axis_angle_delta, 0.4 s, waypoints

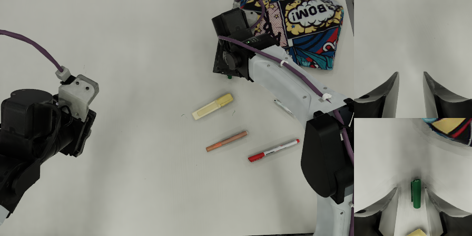R 486 -154 17, 48 -11 -87, -22 -98 0, 35. L 303 206 140, 57 -24 -79, -50 -86 -9, 30. Camera 143 0 758, 27 -1 -96, -4 -100 -1

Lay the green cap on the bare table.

right position: -0.2 -0.2 -0.2; rotation: -0.56 0.79 -0.25 0.5; gripper: 0.0
left gripper: 3.0
